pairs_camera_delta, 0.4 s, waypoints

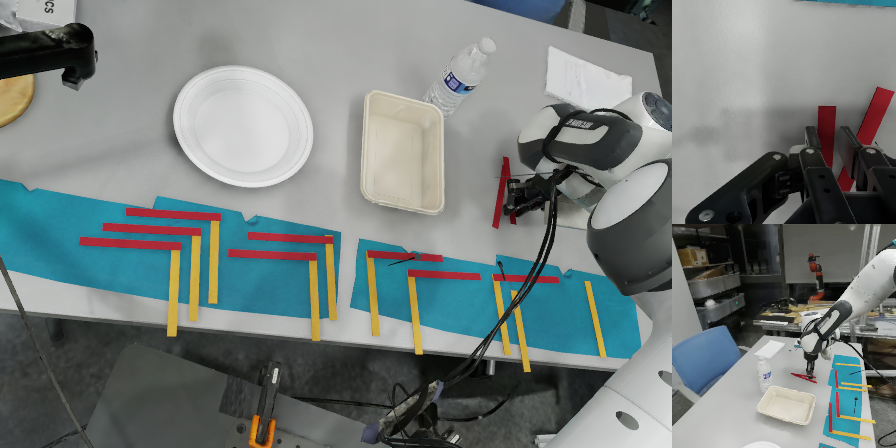R 331 -27 1102, -32 37 88, -95 -12 -29, 21. Camera 865, 31 -36 -88

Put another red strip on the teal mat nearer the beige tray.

rotation rx=-0.1 ry=+0.1 rz=+0.2 grip=-21
